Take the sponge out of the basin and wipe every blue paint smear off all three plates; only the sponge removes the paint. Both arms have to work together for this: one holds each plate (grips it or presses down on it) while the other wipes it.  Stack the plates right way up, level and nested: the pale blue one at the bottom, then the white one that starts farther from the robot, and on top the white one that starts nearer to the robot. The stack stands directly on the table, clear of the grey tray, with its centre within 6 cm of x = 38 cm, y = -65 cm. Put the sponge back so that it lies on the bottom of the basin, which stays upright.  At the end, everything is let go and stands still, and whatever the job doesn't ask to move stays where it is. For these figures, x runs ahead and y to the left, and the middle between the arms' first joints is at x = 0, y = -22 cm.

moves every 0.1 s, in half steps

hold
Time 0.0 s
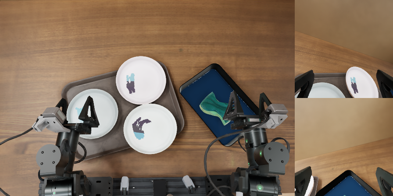C572 R567667314496502600596528504095 L444670309509506599592460494095

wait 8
R498504512497496497495 L500504500497498497460
R499508522496492495495 L499508498493496494460
R497524543486484488493 L495514498483488486460
R492538553479476483493 L493512494478484479467
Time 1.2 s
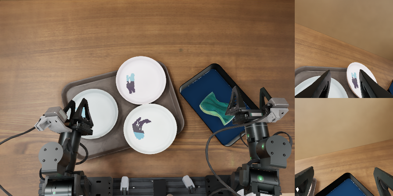C572 R568669319493505600597526505087 L444676309508515599590456500036

R487548551475468478493 L489504490474478476479
R482532545479462476493 L482490488478472475495
R479506537488458472495 L481486486477470473500
R479498531492454471500 L478490483477468471500
R480498519494454470500 L479492481477466471500
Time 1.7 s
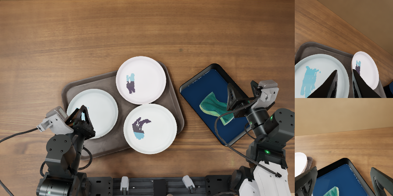C572 R567681326476528593597517519079 L444684305500540592581446523024

R482504510492454471500 L481490480478468470500
R482504499492454471500 L482492477478468470500
R485500496496454471500 L483492477478468470500
R487498490500454470500 L490492476478470470500
R490500487500456470500 L492492475478470468500
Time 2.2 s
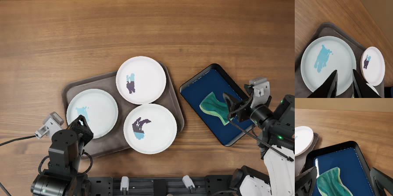C572 R565690323459549577591512540079 L441690297493561579565443550024

R493502483500456470500 L492494475478472468500
R495502483500456470500 L493494475478472468500
R497504482500456470500 L498498475478474468500
R499504483502456469500 L500500474477476466500
R502506484502456469500 L502500473475476467500
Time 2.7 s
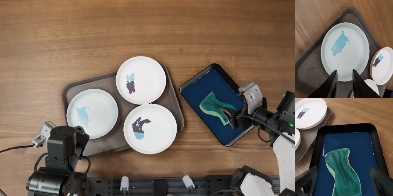C572 R562697315449565557579508561079 L440696289493579561544448573024

R506512484500456470500 L504500474475478467500
R510518487497458468500 L508504477475478467500
R510522489497460467500 L507508480475480467500
R511518495498466470500 L508516488481484471500
R509514501498472475500 L509516496487488475500
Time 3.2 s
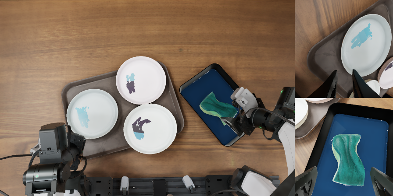C572 R562702309449577539564503577079 L439701282500591542522459588024

R506508504498476481500 L509518501490492482500
R504506505498480486500 L506524499489494485500
R503502507500486489500 L504522500491496489500
R501498508501488491500 L503520501495498493500
R501496508501490493500 L504516505
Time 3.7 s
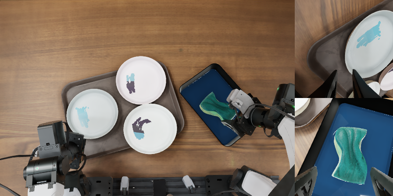C572 R562705308452581532556501583079 L440705282505593537516462591024

R502496510502492495500 L502518506
R500498511500492496500 L502518506
R500496511500492496500 L502520506
R500494511501492497500 L502516504
R500494511501494497500 L503510501
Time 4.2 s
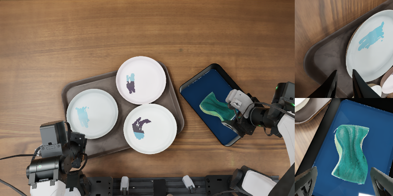C572 R563706308453583529554501584079 L440708282505593537516462591024

R498492512 L503506501
R498492512 L501502502
R499494509
R500498504
hold
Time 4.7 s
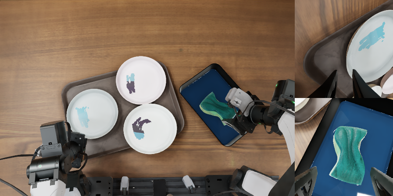C572 R563705309453583529553500585079 L440709282505593537515462591024

hold
hold
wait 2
R496508506500504500500 L502510506499500498500
R495518513501506502500 L505520511
R485542522499510503500 L507530512
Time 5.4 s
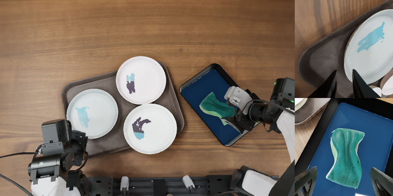C572 R562705312453583532552497585079 L440711284506592538516462591024

R476566521494514502500 L509534511498498496500
R470576500487514506500 L505534511
R476574484483514505500 L503534507
R485560480486512504500 L502530506
R489550481488510503500 L503528503
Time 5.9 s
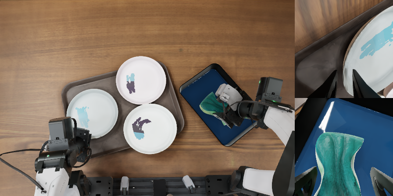C572 R558716317454582534555496584079 L441718287507592538515461591024

R492536477488508503500 L503516501498498501488
R497526477490506502500 L501508497498498501488
R498518479494506501500 L498500501500498500494
R498516481494504502500
R498516481494504502500
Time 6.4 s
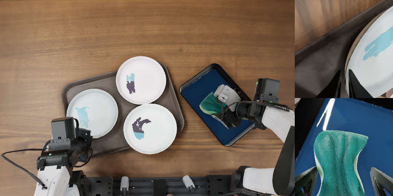C572 R558718317454583533556498583079 L442719287508593537515462591012

R498516481494504501500
R500512485494504502500
R501508491
R500504496498502501495 L499498503501500502488
R501502497500502500495 L499498503501500502488
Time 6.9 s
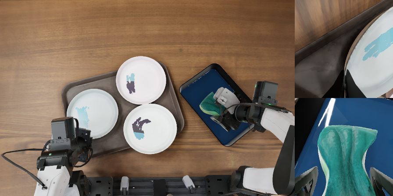C572 R557720315454583531557501582075 L442719287508593537515462591003

R502500499500500500493
R501498502500500500493
R501498502500500500493
R501498502502500499493
R501498502502500499493
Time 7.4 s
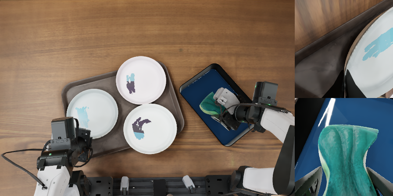C572 R557720314454583531557501582063 L442719287508593537515462591003

R501498502500500500493
R501498502500500500493
R501498502502500499493
R501498502500500500493
R500498500500500500493
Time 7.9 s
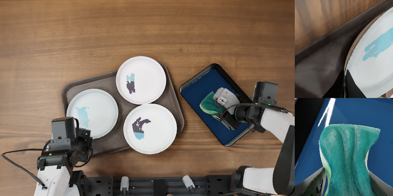C572 R557720314454583531557501582052 L442719287507593537515462591003

R499498503500500500493
R499498503500500500493
R501498502500500500495
R501498502500500500495
R501484502502500499506 L498482501
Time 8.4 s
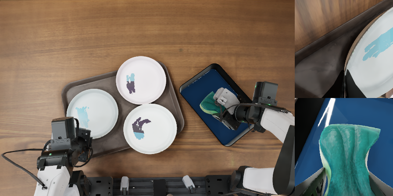C572 R557720314454583531557501582051 L442719287507593537515462591003

R501468502 L498466501
R501430506 L504426509
R503396518508500499500 L510390524506500499498
R503382533514500498500 L527394552511506500498
R501388537514500498500 L541418565513510499498
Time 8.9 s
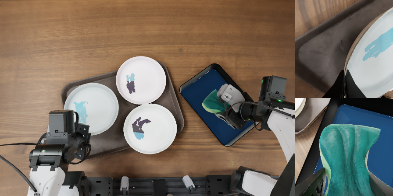C572 R557706312454584529557504582051 L444705290507593536519464591003

R496404530510500498500 L550450555503512497498
R478418535508498499500 L553470558501514497498
R464426544508498499500 L559476566503518497498
R457428547506500499500 L562482567503522497498
R471450534 L543486545503516497498
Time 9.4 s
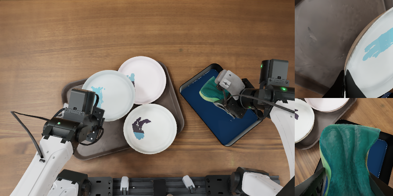C572 R552691318453583530555501583051 L455702301511594532532466588003

R465468539 L544484546505518496498
R452482545 L552482556505522496498
R438482557 L567482569505528496498
R459484546 L549484548504522494498
R460488548502506499500 L550486546504524494498
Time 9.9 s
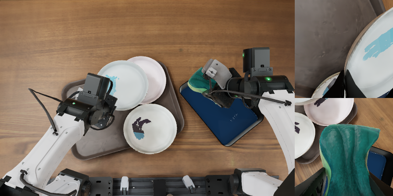C572 R542689325453584529555502583051 L463702311514594531542466584003

R451492554 L559486551503528492498
R436492564 L574484566503534492498
R455492548 L557484545503526492498
R456492549 L557484545503528492498
R449490554504504498500 L562484552501530493498
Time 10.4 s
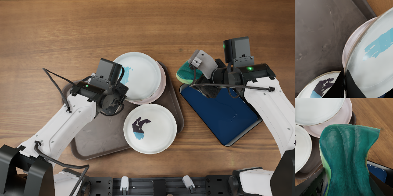C572 R532690333454584529556502583051 L472702321518594529554466577003

R434490565 L575486563501534493498
R453492548 L557488541501528493498
R459492546 L551488532501526493498
R460490543 L548488531499524494498
R455490548 L553488536499524492498
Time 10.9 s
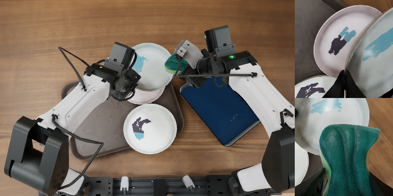C572 R523690340455585528556502583051 L482701331521594527564466568003

R459490542504500498500 L548490530499524492498
R466490538 L541490524499520492498
R472490532 L536490517499518494498
R477494523 L532490513499516494498
R478496520 L529490511499514492498
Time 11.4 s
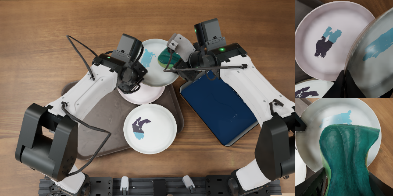C572 R518689345455585529556502583051 L487701336524594525570466563003

R478496520 L527490512499514492498
R478494520 L527492512497514493498
R478494520 L528492510497514493498
R482494519 L525492507499512492498
R487494514 L523490503499510492498
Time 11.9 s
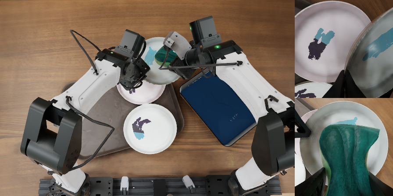C572 R516690347455585529556502583051 L489701338525594524572466560003

R490494513 L518490501499508492498
R490494511 L518490501499506492498
R490494511 L517492499498506494498
R490494511 L517492499498506494498
R492494508 L513494499499506494498
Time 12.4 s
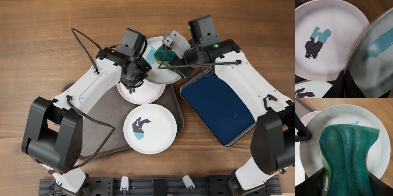C572 R515689348455584529556501583051 L490701339527594523573465559003

R496498506 L508496499498504496498
R497498503
hold
hold
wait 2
R489508505
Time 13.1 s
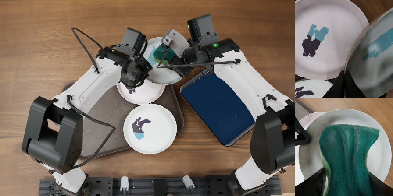C572 R514689348455584530556500583051 L491700338528593522573464558003

R480514509501498502500
R463534516502498504500
R450548521502498506500
R462542514
R484542503
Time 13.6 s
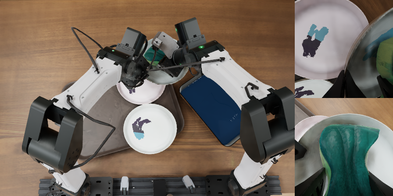C572 R507696351453583529554501584051 L491700338528593522573464558003

R497538503
R504538498
R507548486493502499500
R505546476493496494500
R498536475496490491500
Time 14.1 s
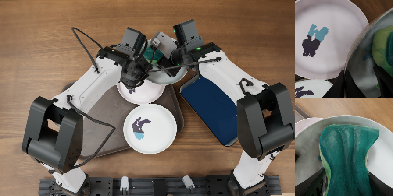C572 R505699353452582531554500584051 L491700338528593522573464558003

R498528470503486492500
R502524464506482493500
R518524471501492497500
R526518476497500503500 L501496502
R532512488492512508500 L502492504
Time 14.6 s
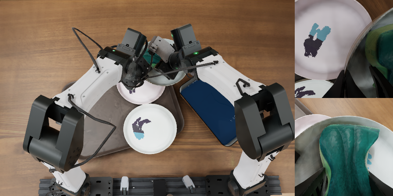C572 R504701352451581532551496586051 L491701338528594520574466558003

R533510495485518511500 L502492504
R531508502482522508500 L502492504
R528508510480522504500 L502492504
R515508509485514500500 L502492504
R503508512489508496500 L501492502
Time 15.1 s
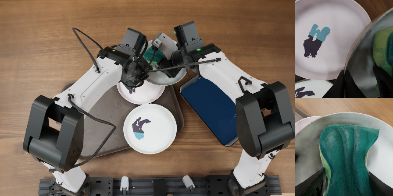C572 R506701353452582530558505581051 L491701338528594521574466558003

R496510502497496493500 L501494502
R492510492504488489500 L501494502
R494512481510480487500 L500494500
R492512471512474488500 L500494500
R497510467512476493500 L500494500
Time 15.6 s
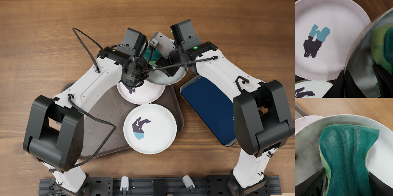C572 R504701354454583531554499584051 L491701338527594521573466558003

R505512461509480496500 L500494500
R516512462503492501500 L502494499
R523512468498500505500 L502494499
R527512482491510508500 L500494500
R531512491483516512500 L500494500
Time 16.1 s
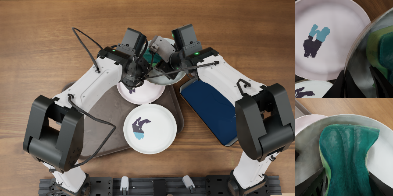C572 R505701352451581533552497585051 L491701338528594521573465558003

R528510499481520511500 L500496500
R525512507479522507500
R515512504484512498500
R505514502491504493500
R506516493499496494500
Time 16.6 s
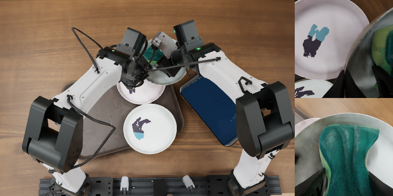C572 R505700353451582530558505581051 L491700338528594522573465558003

R507516486504490494500
R509516485504492494500
R511518484502494495500
R511508484500496496500
R511498484499496494500
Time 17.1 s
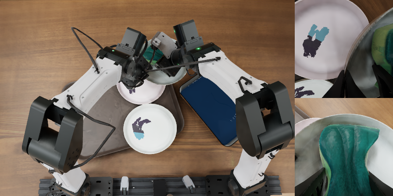C572 R505700354451582531556503583051 L491700338528593522573464558003

R515468480500496496500
R522438480
R535416476
R546402480509498501500
R541408489514498503500 L499504498
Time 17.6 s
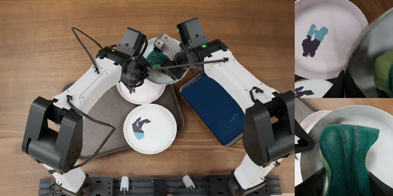C572 R510693347454585525555505583051 L491700338529593522573464558003

R537422499515498504500 L499504498
R522450501511498504500 L497504499
R515468500508498503500 L497504499
R511472500507498506500 L497504499
R509472501507498506500 L499504498
R509474501506498504500 L499504498
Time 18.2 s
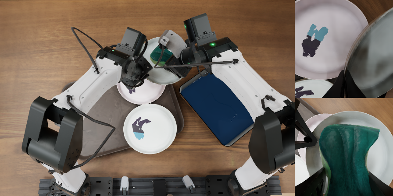C572 R512688347454585527555503583051 L491700338529593522573464558003

R509472501507498506500
R506476499506498504500
R504484498
R500498496
R501506497
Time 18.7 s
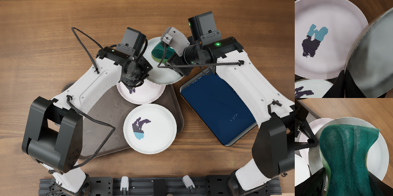C572 R513684347452583530554501584051 L491700338529593522573464558003

R501506497
R503508497
R501506497
R501506497
R501506497
R501506497
R501506497
R501506497
R513506490497502499500
R524506481497504499500
R548504464500510500500 L507502506500496500498
R562496456503512501500 L516504511500492500498
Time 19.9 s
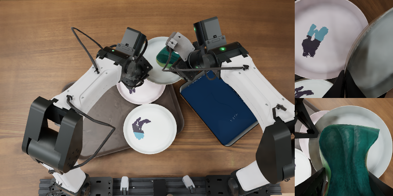C572 R519686343454584529557503582051 L491700338529593522573464558003

R558490462505512502500 L522504515500492500498
R557488465505512502500 L542504532500484500498
R559494459503512501500 L557504547500478500498
R560498457503512501500 L562504554498472501498
R558498458503512501500 L564508553496468502498
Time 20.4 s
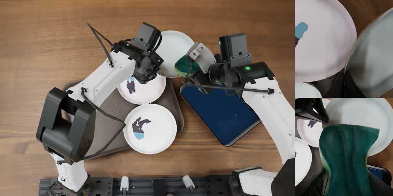C572 R532684334457583536566501575051 L501700345527593524567464565003

R555502457500510500500 L566508557499464503498
R555502457500510500500 L569508559499462503498
R537504469 L547508543499470503498
R524502479500502500500 L545518544501470502498
R516504482498500501500 L547526547499468503498
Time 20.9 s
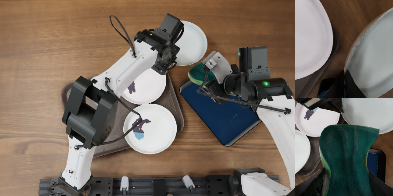C572 R542683327460583539571501571051 L513701354521594527554465576003

R520506481498502501500 L561536555499466503498
R513506486 L544532536499474503498
R505504491 L524552520501482502498
R498506496 L508568514502486504498
R498506496 L504572514502490504498
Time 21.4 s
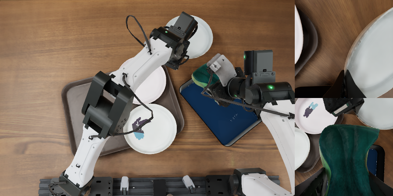C572 R544683326460583540572501570051 L521707361519593532544463582003

R498506496 L495584498495494509498
R498506496 L493586488493496509498
R499506498 L493572490494498507498
R499504498 L493562490496498506498
L496548491496498506498
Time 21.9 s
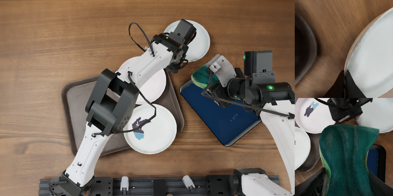C572 R544684325460583539571501570051 L521716361518593531543464583003

L495542489496500506498
L493538490496500506521
L493536490496500506521
L493534490494500507514
L495534489494500507500
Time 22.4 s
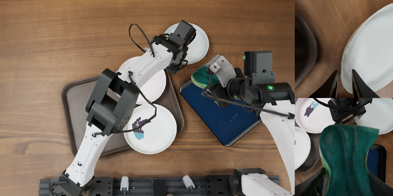C572 R544684325460583539571501570051 L521717361518593531543464583022

L496530491496500506500
L497522493
L497496493
L496474495
L489446490
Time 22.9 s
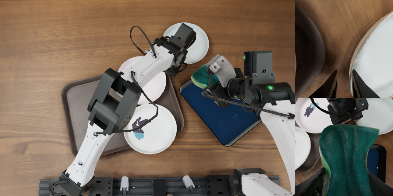C572 R544684325460583539571501570051 L520721359515595529544468584022

L484416487
L485396491505500496500
L468386492508502494500
L450388491512504493500
L438398483510506493500
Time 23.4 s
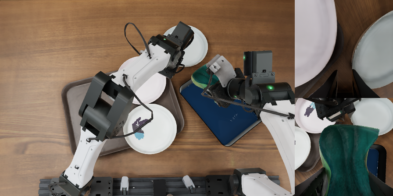C572 R544684325460583539571501570051 L514711353513596525546472584022

L425414487510516493500
L416426488512526493500
L428438490510530493500
L433444485510538493500
L436450482512546493500
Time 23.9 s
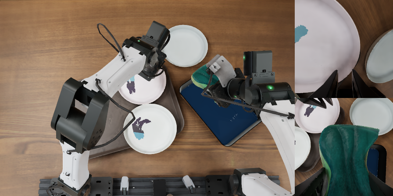C572 R544684325460583539571501570051 L498706348516596524557471577022

L427454477513552494500
L423454479515556494500
L426452480517558493500
L430454478517560493500
L431456477517562495500
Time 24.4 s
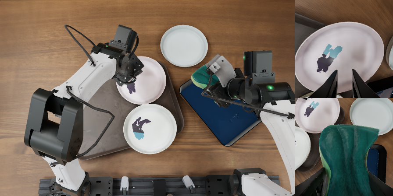C572 R544684325460583539571502570051 L481705342522595520577470556022

L431458475517562495500
L429460472517562495500
L435462476517558495500
L455462482515548494500
L466468486515542494500
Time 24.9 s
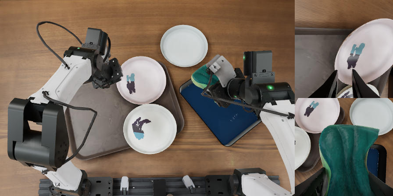C572 R544684325460583539571502570051 L467705336527595514591470530022

L474474490515536494500
L472478490515532494500
L475476491512526493500
L482472495512520493500
L494476501512514493500
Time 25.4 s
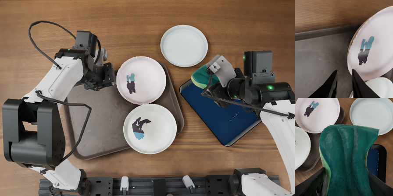C572 R544684325460583539571502570051 L462706334530595511594469515022

L501480502512510493500
L502484506510506493500
L502484510509504492500
L504486509509504492500
L503486507508504492500
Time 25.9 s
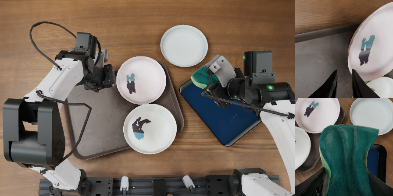C572 R544684325460583539571502570051 L463708334530595512594468511022

L502486506506502493500
L502484506506502493500
L502484506506502493500
L502484506506502493500
L502484506506500493500
L501486506506500493500
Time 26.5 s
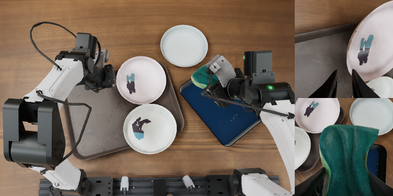C572 R544684325460583539571502570051 L463708334532594512594467510022

L498486505505500496500
L497486503
L499488503
L499490503
L499494503
